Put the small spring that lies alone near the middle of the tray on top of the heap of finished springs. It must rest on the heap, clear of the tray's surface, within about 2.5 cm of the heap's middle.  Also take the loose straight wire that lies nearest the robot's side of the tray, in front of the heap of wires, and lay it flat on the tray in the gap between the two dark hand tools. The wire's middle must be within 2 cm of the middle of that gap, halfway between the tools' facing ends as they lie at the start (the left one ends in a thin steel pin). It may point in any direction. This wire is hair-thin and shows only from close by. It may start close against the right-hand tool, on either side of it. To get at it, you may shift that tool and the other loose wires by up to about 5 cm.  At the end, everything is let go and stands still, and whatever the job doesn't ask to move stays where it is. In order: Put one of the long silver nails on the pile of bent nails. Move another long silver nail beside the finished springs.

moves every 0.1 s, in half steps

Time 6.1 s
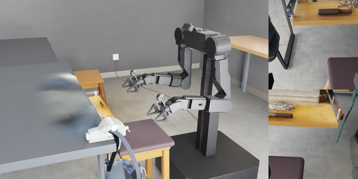C520 R479679758412534467465498594099e589677810 L519684650415541468466502594099e636677681

L478498511502504493495
L459494524504508486495
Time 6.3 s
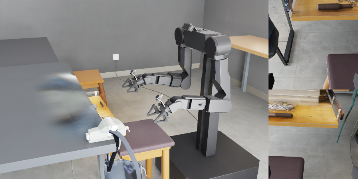C520 R479679758412534467465498594099e589677810 L519685651417547470467502594096e634677680

L431480533503510491492
L422478539502510493492
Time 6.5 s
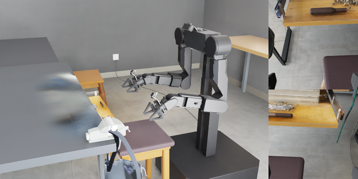C520 R479679758412534467465498594099e589677810 L512683654418549472469503595090e627678679

L436492537503510491492
L439498538503508491492
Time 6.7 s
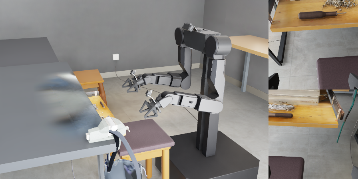C520 R479679758412534467465498594099e589677810 L507682657418552475472503596085e622678679

L434498536503506491492
L424496545504508492492
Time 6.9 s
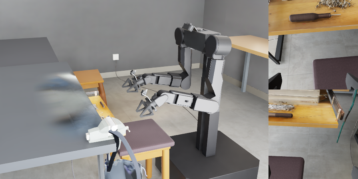C520 R479679758412534467465498594099e589677810 L502682659420556476473503596079e615678679

L445494530503508495492
L448500529502506493492
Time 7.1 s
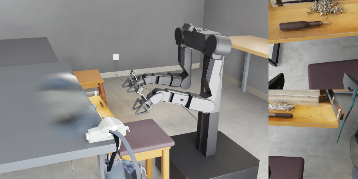C520 R479679758412534467465498594099e589677810 L495681663421557479476503597071e607677680

L443506531503506489492
L427500547503510491492e422480491
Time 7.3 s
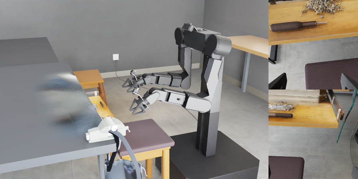C520 R479679758412534467465498594099e589677810 L490681666423561480477503597065e602676680

L444494535503508495492e443482485
L449502531502508493492
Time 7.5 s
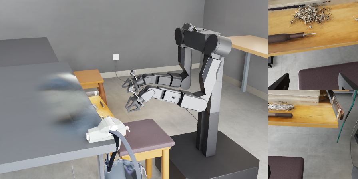C520 R479679758412534467465498594099e589677810 L485679669423561482480503598060e597674678

L443512533503506489492
L427506542503508489492
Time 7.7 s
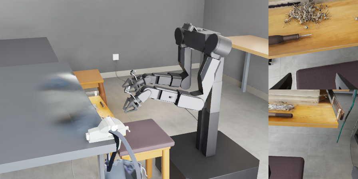C520 R479679758412534467465498594099e589677810 L481682670426565483480503598053e592673678

L443496537503506495492
L449504531501506491492e445472486
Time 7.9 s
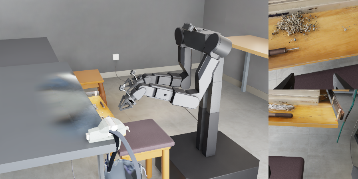C520 R479679758412534467465498594099e589677810 L473680675427567486482501598045e584669679

L445514532502506487492e440464482
L430510537500510487492
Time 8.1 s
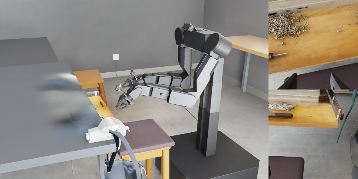C520 R479679758412534467465498594099e589677810 L470681678429569488485502599041e580667678

L450502520502506493492
L460510527504506492495
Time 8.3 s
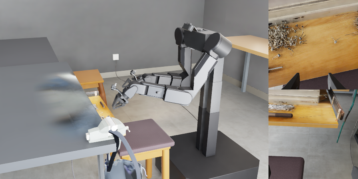C520 R479679758412534467465498594099e589677810 L463680679430571488486502599034e574663677

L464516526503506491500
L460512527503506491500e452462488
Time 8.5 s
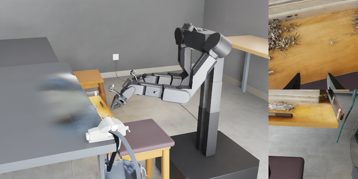C520 R479679758412534467465498594099e589677810 L460683682433574491487500599033e569660678

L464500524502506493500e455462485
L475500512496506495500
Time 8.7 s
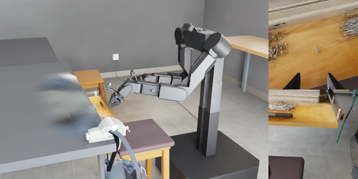C520 R479679758412534467465498594099e589677810 L456682685434575493490501599033e565657677

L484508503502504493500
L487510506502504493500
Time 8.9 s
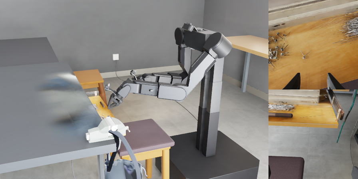C520 R479679758412534467465498594099e589677810 L456683684435576493491501600033e564656676

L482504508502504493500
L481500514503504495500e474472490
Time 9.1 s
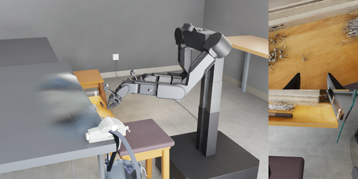C520 R479679758412534467465498594099e589677810 L455683684437577494491501600033e562654676

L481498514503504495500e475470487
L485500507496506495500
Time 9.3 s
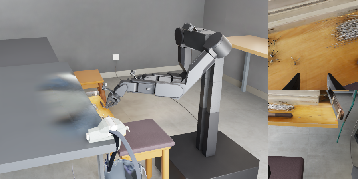C520 R479679758412534467465498594099e589677810 L453683688438578496493500600033e560651676

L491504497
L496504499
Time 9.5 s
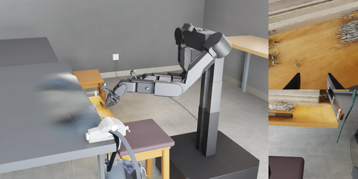C520 R479679758412534467465498594099e589677810 L452683687439579496493500600033e558650675

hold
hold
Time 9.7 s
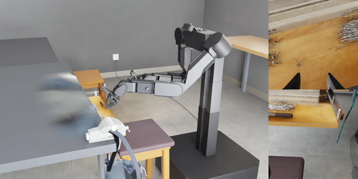C520 R479679758412534467465498594099e589677810 L452683687440580496493500600033e558650675

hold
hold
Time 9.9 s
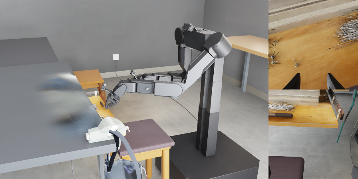C520 R479679758412534467465498594099e589677810 L452684687440580496493500600033e558650675

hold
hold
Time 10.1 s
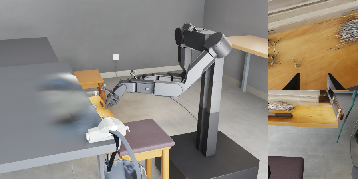C520 R479679758412534467465498594099e589677810 L452683687440580496493500600033e558650675

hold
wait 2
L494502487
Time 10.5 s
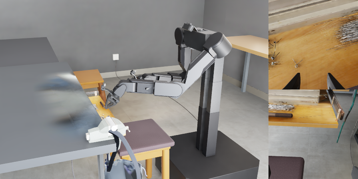C520 R479679758412534467465498594099e589677810 L451683687439579497494500600033e558649675

L488504476
L485510465
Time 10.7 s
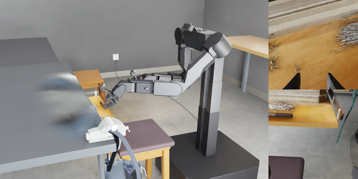C520 R479679758412534467465498594099e589677810 L450683686439579497495500600033e557648674

L487514458
L495516466
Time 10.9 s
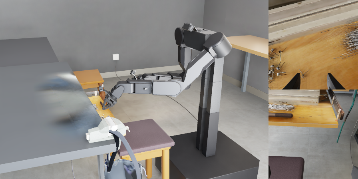C520 R479679758412534467465498594099e589677810 L448684683439579497495500600033e556646673

L502522479
L501524489e496490487
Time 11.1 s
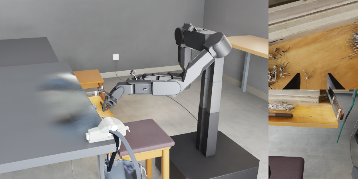C520 R479679758412534467465498594099e589677810 L448686682439579498494498600033e555645673

L501524489e496488487
L501512483493500498500
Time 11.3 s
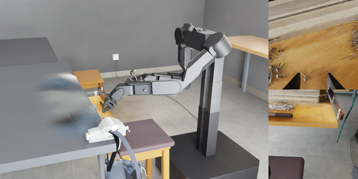C520 R479679758412534467465498594099e589677810 L448688682439579498494499600033e555644672

L503512489
L502514493
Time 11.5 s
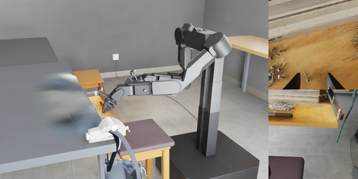C520 R479679758412534467465498594099e589677810 L448688681439579497494499600033e554644672

L504518492
L503518495
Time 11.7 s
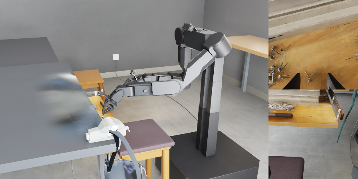C520 R479679758412534467465498594099e589677810 L448690681439579497494499600033e554644672

L503514497
L502510499
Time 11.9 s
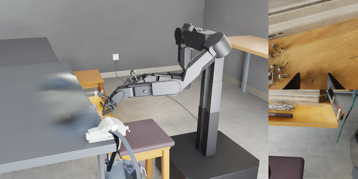C520 R479679758412534467465498594099e589677810 L448691680439579497493499600033e554644672

Le498494492
Le498494492
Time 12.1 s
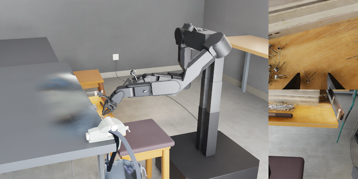C520 R479679758412534467465498594099e589677810 L448691682439579498494498600033e554644671

L503500495
L503502489
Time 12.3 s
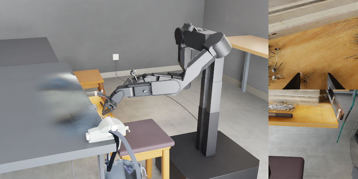C520 R479679758412534467465498594099e589677810 L448691682439579498494498600033e554643671

L501502491
L503502495
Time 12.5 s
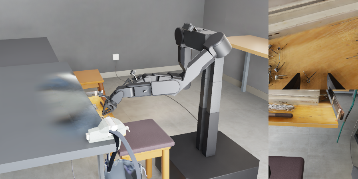C520 R479679758412534467465498594099e589677810 L448691681439579497494499600033e554643671

hold
hold
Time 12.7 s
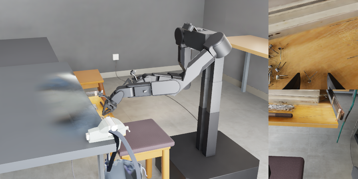C520 R479679758412534467465498594099e589677810 L448691681439579497494499600033e554643671

hold
hold
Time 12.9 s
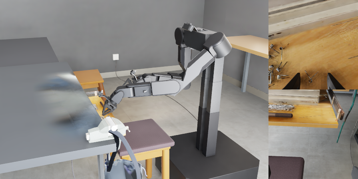C520 R479679758412534467465498594099e589677810 L448691681439579497494499600033e554643671

hold
L501504502
L500506500
L500506500500502500495
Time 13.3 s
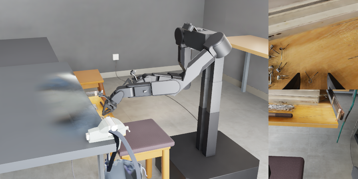C520 R479679758412534467465498594099e589677810 L448691681439579497494499600032e554643671

L502506499499500498495
L502506499501500497492
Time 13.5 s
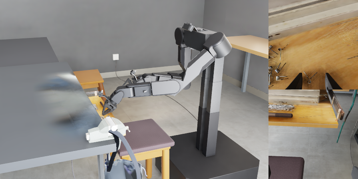C520 R479679758412534467465498594099e589677810 L448691681439579497495499600027e554643671

L502504499501500497492
L501504497499498498492
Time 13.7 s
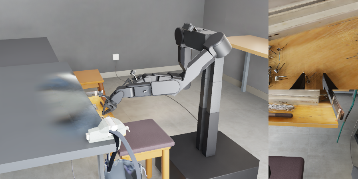C520 R479679758412534467465498594099e589677810 L448691681439579497495499600020e554643671

L501504497500498500492
L502504499502500499492
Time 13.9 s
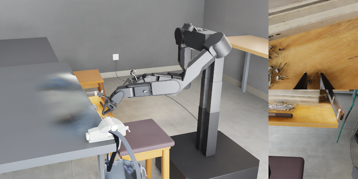C520 R479679758412534467465498594099e589677810 L448691681439579497494499600014e554643671

L502504499501500497494
L501504497499500498495
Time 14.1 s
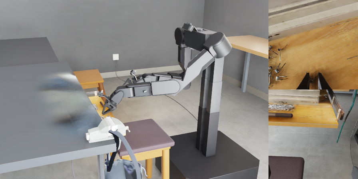C520 R479679758412534467465498594099e589677810 L448691681439579497495500600009e554643671

L502504499500500500495
L503504501502500499495
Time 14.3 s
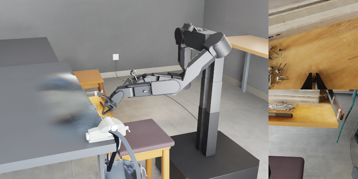C520 R479679758412534467465498594099e589677810 L448691681439579497495500600004e554643671

hold
hold
hold
L500500500500500500506
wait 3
L500486500500498500500
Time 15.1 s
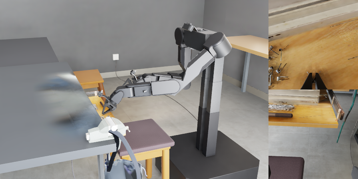C520 R479679758412534467465498594099e589677810 L448691680440580497494500600004e554643671

L499474498499496503500
L498450492500494506500
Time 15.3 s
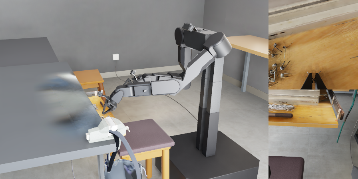C520 R479679758412534467465498594099e589677810 L448690679441581495492500600004e554643670

L496434489499494511500
L499444465500494513500
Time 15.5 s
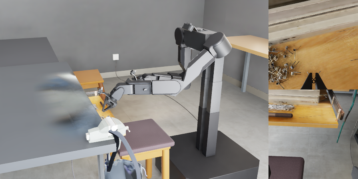C520 R479679758412534467465498594099e589677810 L448684677439579493489500599004e555643669

L504464453499496511500
L509484449500494506500
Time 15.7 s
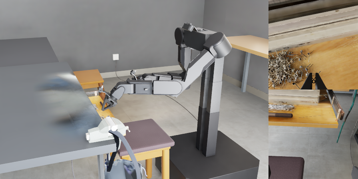C520 R479679758412534467465498594099e589677810 L448681671437577491487501599004e556643666

L509496462502496506500
L503498478502498506500
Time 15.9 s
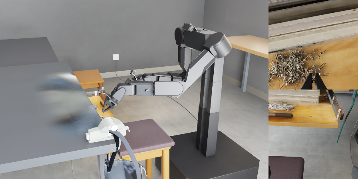C520 R479679758412534467465498594099e589677810 L449682667437577490485501599004e557644664

L504498480502496506500
L503498482502496506500
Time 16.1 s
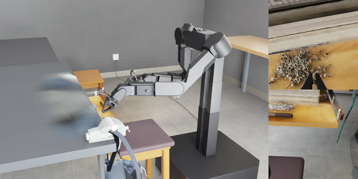C520 R479679758412534467465498594099e589677810 L449682665436576489484501599004e558644663

L503498489e508500485
L504500492e506498487
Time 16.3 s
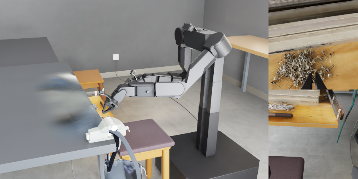C520 R479679758412534467465498594099e589677810 L450682664436576490482498598004e558644662

L503498489
L499494492
